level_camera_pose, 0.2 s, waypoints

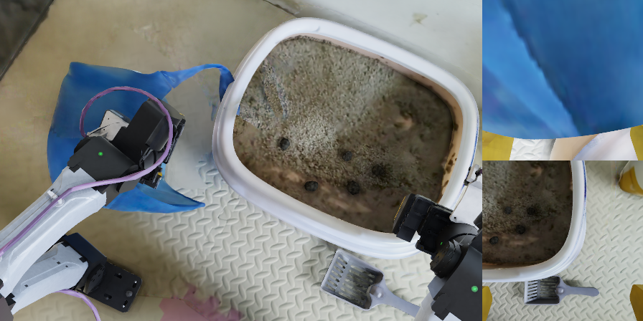R 290 833 130, 18 89 42, 91 1 -41, 93. L -138 1014 305, 16 89 43, 41 -46 79, 77. Camera 1136, 0 97 26, 100 0 0
R573708283518589542591501459093 L465754326516589543541454579077

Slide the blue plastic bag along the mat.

L465754327515589544541454579076
